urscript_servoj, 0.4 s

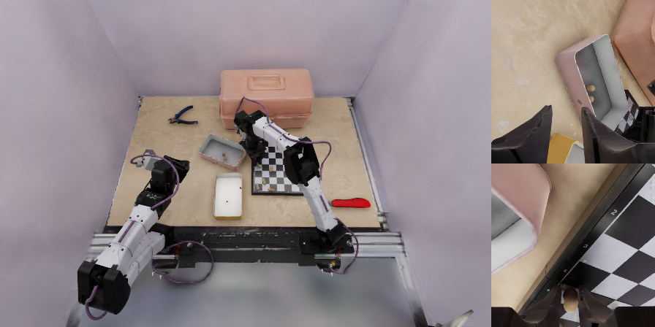R joints 36 140 124 -74 1 7, 353 -45 31, -1 -2 -100, 48 -88 1, 14. L joints -14 43 24 -10 -16 -62, 280 247 137, 87 5 -49, 43 -57 70, 28. Camera -161 12 962, 48 -1 -88, -1 -100 1
servoj([0.6262, 2.4425, 2.1621, -1.2903, 0.0189, 0.1193]) # right
rq_move(214) # right
servoj([-0.2448, 0.7456, 0.4121, -0.1823, -0.2754, -1.0862]) # left
rq_move(176) # left

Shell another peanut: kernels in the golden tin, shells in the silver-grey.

servoj([0.6266, 2.4607, 2.3715, -1.4859, 0.0139, 0.1280]) # right
rq_move(223) # right
servoj([-0.5963, 0.6873, 0.3205, -0.1042, -0.5277, -1.3957]) # left
rq_move(174) # left
